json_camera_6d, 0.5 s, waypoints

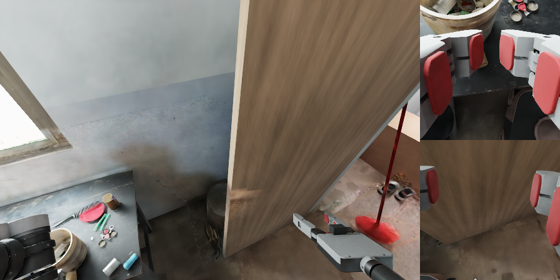R 409 312 733, 0 -4 100, 100 -2 0, 106. L -524 460 610, -5 22 97, 97 -23 10, 24. Base. Camera 900, 0 -72 -70
{"right": {"position": [0.409, 0.312, 0.733], "rotation": [-0.017, -0.999, -0.037, 1.000, -0.017, 0.001], "gripper": 0.106}, "left": {"position": [-0.524, 0.460, 0.610], "rotation": [-0.241, -0.949, 0.201, 0.969, -0.226, 0.096], "gripper": 0.024}, "base": [0.000, 0.000, 0.000]}

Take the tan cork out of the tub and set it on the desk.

{"right": {"position": [0.409, 0.312, 0.733], "rotation": [-0.018, -0.999, -0.037, 1.000, -0.018, 0.002], "gripper": 0.106}, "left": {"position": [-0.529, 0.486, 0.630], "rotation": [-0.407, -0.840, 0.358, 0.910, -0.336, 0.245], "gripper": 0.047}, "base": [0.000, 0.000, 0.005]}
